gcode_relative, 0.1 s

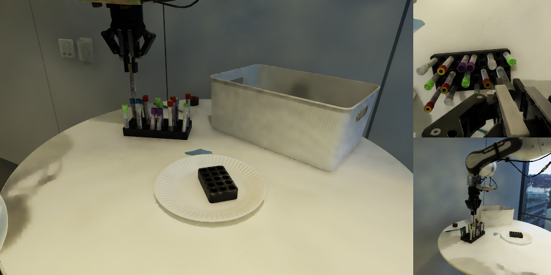R 532 97 192, -1 1 -100, -21 98 1, 16. Camera -57 -355 346, 83 34 -44, 39 -92 3

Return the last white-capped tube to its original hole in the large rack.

G91 G1 X2.8 Y4.7 Z-10.0 A0.0 B-0.1 C0.8 S0.1
